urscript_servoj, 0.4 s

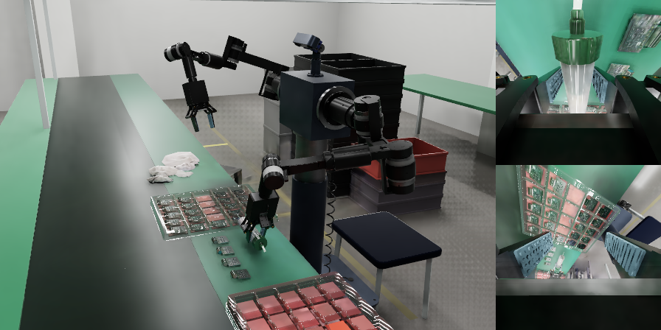R joints 19 61 -63 120 101 105, 424 -173 330, -14 30 -94, -91 -41 0, 77. L joints 12 13 -98 74 -72 72, 389 334 64, 1 -37 -93, 100 2 0, 43. Camera 914 1670 859, -33 -88 -34, -94 35 0
servoj([0.3311, 1.0692, -1.0992, 2.1023, 1.7638, 1.8413]) # right
rq_move(23) # right
servoj([0.2064, 0.2328, -1.7109, 1.2841, -1.2496, 1.2541]) # left
rq_move(124) # left

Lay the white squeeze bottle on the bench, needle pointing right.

rq_move(16) # right
servoj([0.2715, 0.0818, -1.7699, 1.2915, -1.2336, 1.3903]) # left
rq_move(156) # left
